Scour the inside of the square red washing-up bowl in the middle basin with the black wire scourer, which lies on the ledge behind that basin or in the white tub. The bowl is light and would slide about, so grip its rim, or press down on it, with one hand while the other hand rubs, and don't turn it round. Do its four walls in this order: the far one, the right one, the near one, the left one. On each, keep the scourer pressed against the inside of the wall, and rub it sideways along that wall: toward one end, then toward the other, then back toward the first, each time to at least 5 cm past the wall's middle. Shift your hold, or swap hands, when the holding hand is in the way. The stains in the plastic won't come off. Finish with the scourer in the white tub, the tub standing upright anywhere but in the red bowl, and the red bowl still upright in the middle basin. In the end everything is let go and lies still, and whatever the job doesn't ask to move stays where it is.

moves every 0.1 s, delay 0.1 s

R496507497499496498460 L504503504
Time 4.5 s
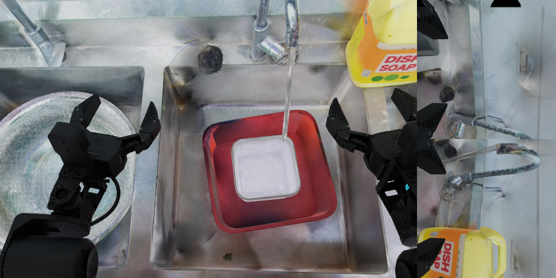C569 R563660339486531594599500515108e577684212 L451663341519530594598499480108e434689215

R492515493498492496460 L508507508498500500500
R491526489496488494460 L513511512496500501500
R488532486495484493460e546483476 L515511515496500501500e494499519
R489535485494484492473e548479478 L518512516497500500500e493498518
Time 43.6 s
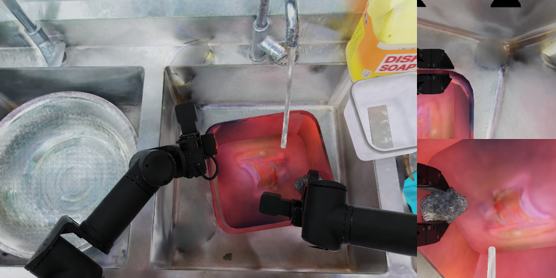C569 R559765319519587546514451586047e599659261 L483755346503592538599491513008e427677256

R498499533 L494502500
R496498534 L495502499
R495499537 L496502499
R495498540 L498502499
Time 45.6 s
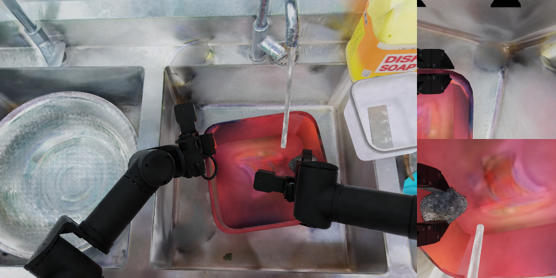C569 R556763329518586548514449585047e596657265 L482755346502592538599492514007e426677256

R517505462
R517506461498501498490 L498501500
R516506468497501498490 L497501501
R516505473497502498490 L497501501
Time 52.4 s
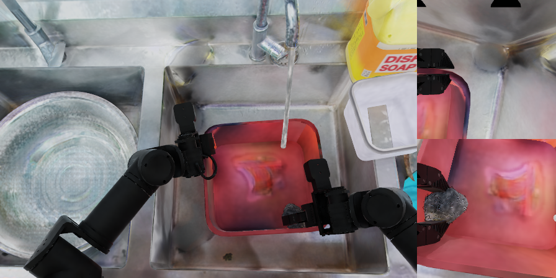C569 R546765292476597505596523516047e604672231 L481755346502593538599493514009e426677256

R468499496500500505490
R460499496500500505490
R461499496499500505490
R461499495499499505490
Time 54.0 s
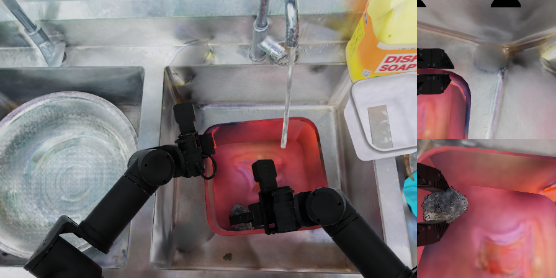C569 R507765295460591504589539523047e585679237 L481755346501592538599493514008e426677256

R495496519510484503490
R494496516510484503490
R492496516510484503490
R492496516510484503490
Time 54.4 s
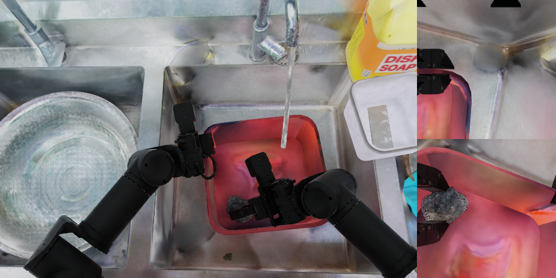C569 R506765300455589505579538548047e588675245 L481755346501592538599493514008e426677256

R492495516510484504490
R492495516510484504490
R492496515510484503490
R492496515510484503490
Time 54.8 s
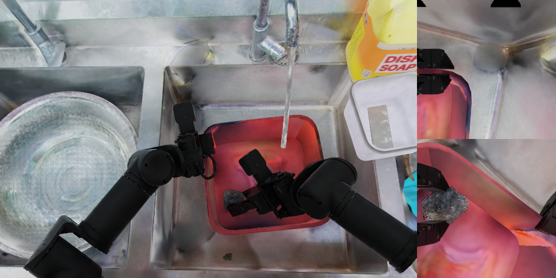C569 R504765305449586505563533570047e591671251 L481755346501592538599493514008e426677256

R492497515510484504490
R493497515510484504490
R493497514510483503490
R492496514510483503490
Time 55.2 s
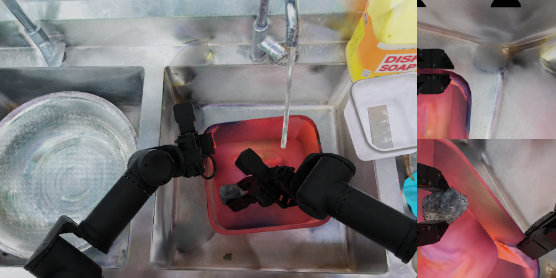C569 R501764310444583504542525587047e592668256 L481755346501592538599493514008e426677256

R492496514509484504490
R491497513509484504490
R486498511508487503490
R482497508506490503490
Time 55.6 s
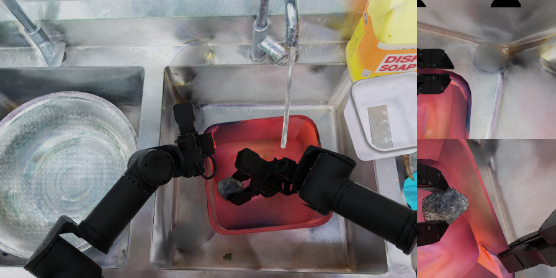C569 R500765315440580501521514597047e590666260 L481755346501592538599493514008e426677256

R482496505504492503490
R485497504502496502490
R486497502
R485497500
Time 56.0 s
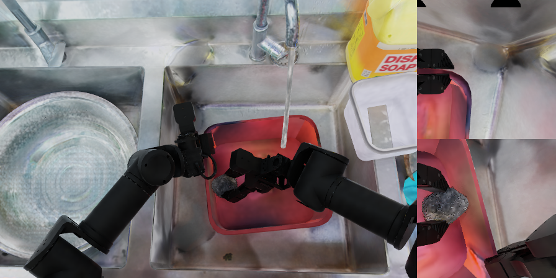C569 R495765316439579500515512598047e586666262 L481755346501592538599493514008e426677256

R486497500
R486497500
R486496500
R486495500
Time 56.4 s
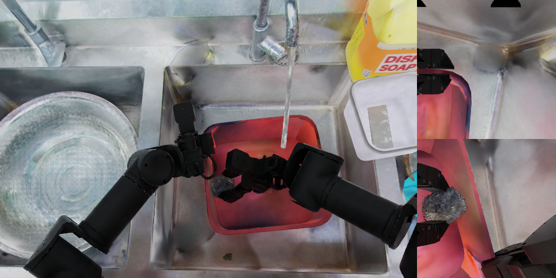C569 R494766317439580500515512598047e584666262 L481755346501592538599493514008e426677256

R488494499e495504497 L502500499
R489494499e497504497 L503500499
R488494498 L503500499
R488494499 L502500499
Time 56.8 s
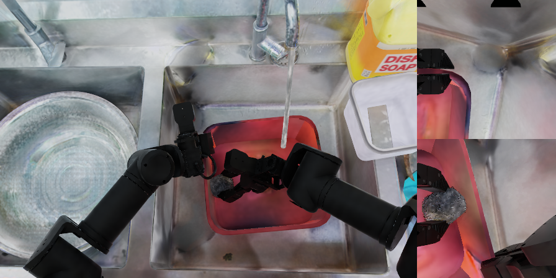C569 R494766317440580500515511598047e584667262 L481755347501592538599493514008e426677256

R489494499 L502500499
R490494499 L503500499
R490494498 L503500499
R492494505 L503500499
R494494512502499502490 L503500499
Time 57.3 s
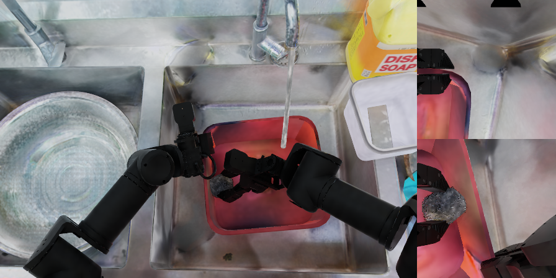C569 R493766317439580499515512598047e582667262 L480755347501592538599493514008e426677256

R493494526503499502490 L503500499
R493495535503499501490 L503500499
R493494527503500501490 L503500499
R493494527503500501490 L502500499
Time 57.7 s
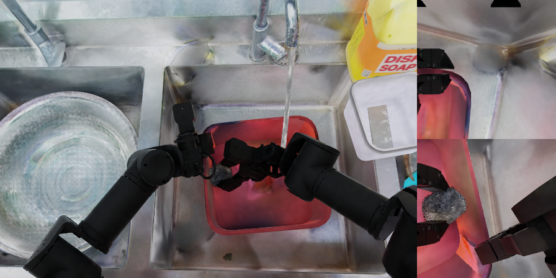C569 R492765327439579502514509599047e575666266 L480755347501592538599493514008e426677256

R494497532503500501490 L502500499
R493495526 L502500499
R494495517 L502500499
R495497516501499501490 L503500499
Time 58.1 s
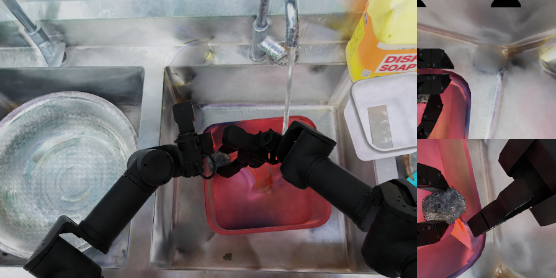C569 R492765336439579503514507599047e569664269 L480755347501592538599493514008e426677256

R495496504 L503500499
R496496490 L502500499
R497497473498499501490 L502500499
R498499464497499501490 L502500499
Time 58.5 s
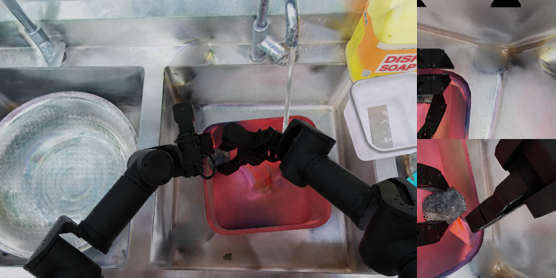C569 R492765334439579504515507599047e571664268 L480755347501592538599493514008e426677256

R497498466 L502500499
R497498465497499501490 L502500499
R497498462497500501490 L502500499
R497498460497500501490 L502500499
